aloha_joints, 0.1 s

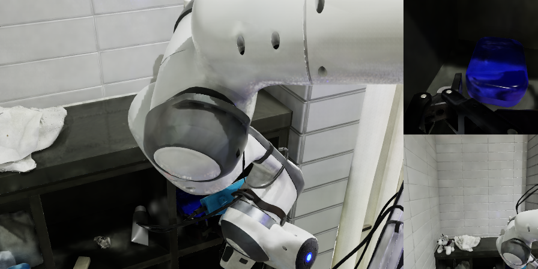R joints 13 99 -28 -97 -156 109 34, 507 -298 -267, 87 -36 -33, -38 -92 0, 88. Camera 71 422 441, 44 -74 -51, -86 -51 0
[0.219, 1.732, -0.481, -1.699, -2.723, 1.904, 0.602, 1.00]

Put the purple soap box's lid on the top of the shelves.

[0.210, 1.716, -0.476, -1.689, -2.701, 1.946, 0.590, 1.00]
